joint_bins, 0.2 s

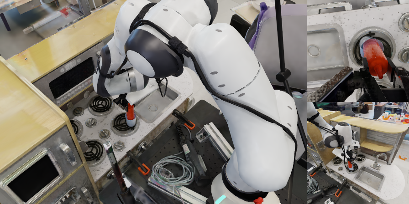R joints 23 38 -21 -126 37 158 -26, 534 -18 146, 0 2 -100, 5 100 2, 31. Camera -54 425 1077, 45 -45 -78, -71 -71 0

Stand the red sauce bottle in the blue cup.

127 130 130 129 129 129 127 0
